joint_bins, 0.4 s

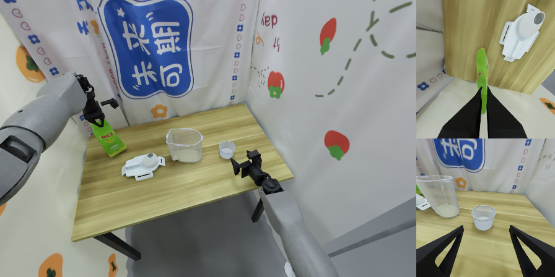R joints -11 -7 23 70 -9 3 16, 687 14 94, 79 58 -16, 59 -81 -1, 88. L joints 58 53 -53 -41 -19 25 81, 667 657 229, 0 4 -100, -75 -66 -2, 7. Torso joints -227. Base. Head 10 49. Camera 152 68 815, 65 12 -75, 16 -99 -2

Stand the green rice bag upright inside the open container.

128 128 128 128 128 128 128 255 139 135 124 96 121 132 145 0 128 128 128 128 128 128
